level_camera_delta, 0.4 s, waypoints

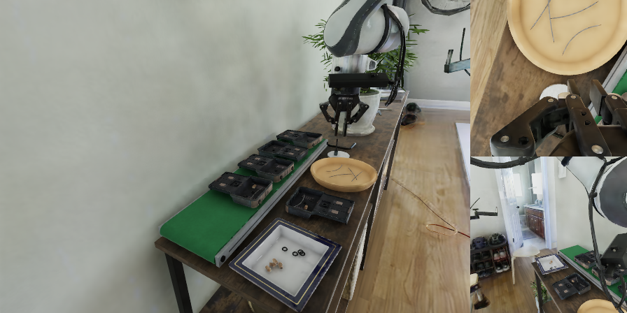R 297 275 728, -2 100 -1, -98 -2 21, 20. Camera 390, -3 42 91, 100 7 0

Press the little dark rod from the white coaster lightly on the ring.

R524524570501546497499
